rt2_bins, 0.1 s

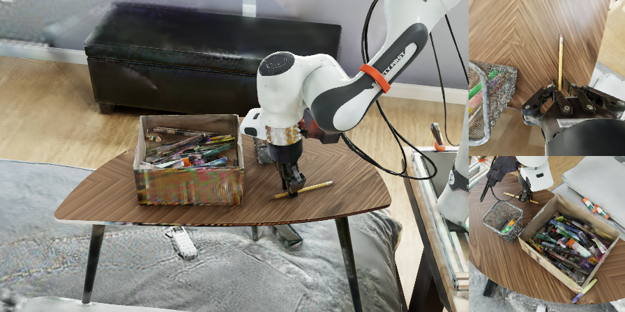R 468 122 16, -14 -6 -99, -37 93 0, 27. Camera 600 1157 960, 0 -77 -63, -100 0 1

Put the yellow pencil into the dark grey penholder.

0 128 128 128 128 128 128 186
